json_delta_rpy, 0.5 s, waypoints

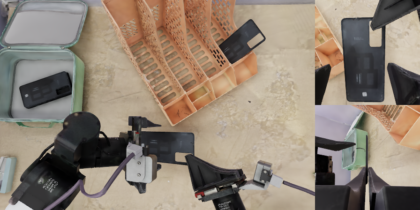R 242 -69 202, 92 33 -20, -2 -49 -87, 3. L 266 12 203, 1 -92 -40, -100 1 -6, 88. Camera 299 1 713, 13 2 -99, -1 -100 -2

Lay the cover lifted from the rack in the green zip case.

{"right": {"position": {"x": 0.0, "y": 0.0, "z": 0.2}, "rotation": {"roll": 0.0, "pitch": 0.0, "yaw": 0.1}, "grip": 0.00}, "left": {"position": {"x": -3.2, "y": -13.3, "z": -24.7}, "rotation": {"roll": 2.4, "pitch": 3.5, "yaw": -0.4}}}
